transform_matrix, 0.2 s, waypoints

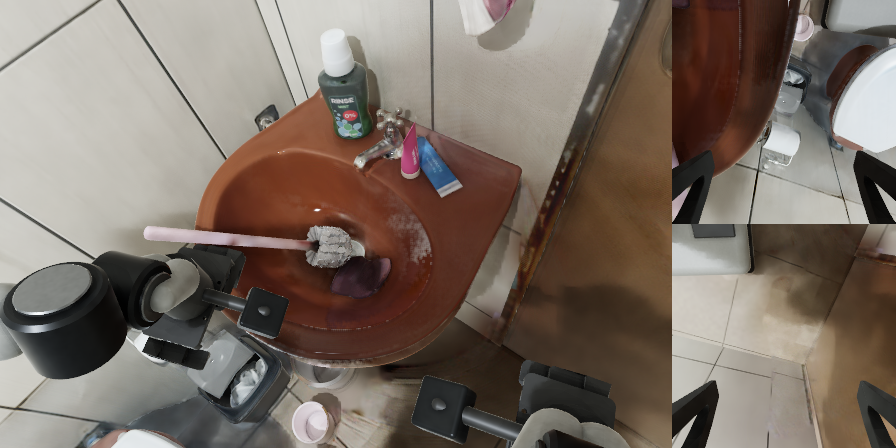R 317 -193 82, 3 -2 -100, 100 -3 3, 89. L 340 188 82, 2 13 -99, -100 -9 -3, 89. Camera 262 -112 559, 43 35 -83, 35 -92 -20
right matrix: 0.028 0.999 0.028 0.317 0.999 -0.028 -0.024 -0.193 -0.023 0.028 -0.999 0.082; gripper: 0.089
left matrix: 0.097 -0.995 0.018 0.340 -0.987 -0.093 0.132 0.188 -0.129 -0.031 -0.991 0.082; gripper: 0.089

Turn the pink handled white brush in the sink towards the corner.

left matrix: 0.187 -0.982 0.027 0.378 -0.952 -0.174 0.253 0.190 -0.243 -0.073 -0.967 0.087
